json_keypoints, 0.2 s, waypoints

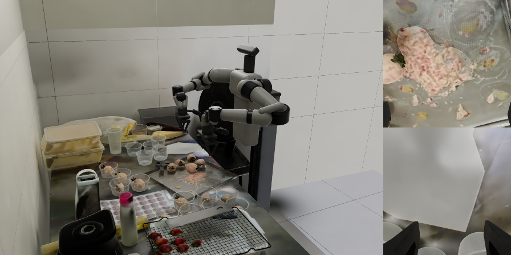R 301 -190 149, -3 1 -100, 5 100 1, 49. L 310 190 167, 1 -1 -100, 0 100 -1, 89. Camera 941 1622 858, -34 -88 -34, -93 36 0
{"right": {"points": [304.6, -190.9, 269.3, 299.1, -223.9, 149.1, 302.3, -155.3, 149.7]}, "left": {"points": [309.1, 190.5, 287.0, 310.4, 244.5, 166.7, 309.9, 135.1, 167.3]}}

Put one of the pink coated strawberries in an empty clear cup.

{"right": {"points": [305.3, -192.3, 270.2, 300.0, -227.9, 150.2, 303.5, -155.8, 150.3]}, "left": {"points": [308.0, 203.3, 294.4, 309.5, 258.4, 174.6, 309.0, 149.1, 174.2]}}
